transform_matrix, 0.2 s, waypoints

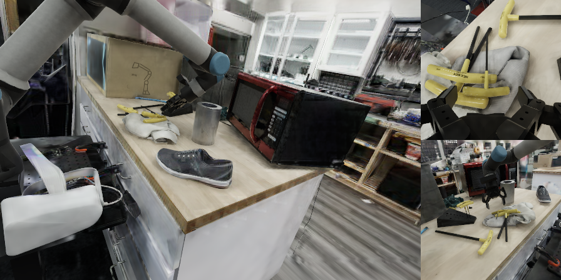R 569 160 67, -56 39 -73, 74 62 -24, 85. Camera 136 -660 325, 62 69 -37, 78 -60 19
matrix: -0.360 0.743 -0.564 0.569 0.674 0.625 0.393 0.160 0.645 -0.239 -0.726 0.067; gripper: 0.085

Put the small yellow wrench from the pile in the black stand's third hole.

matrix: -0.364 0.739 -0.567 0.571 0.666 0.632 0.396 0.160 0.651 -0.233 -0.722 0.065
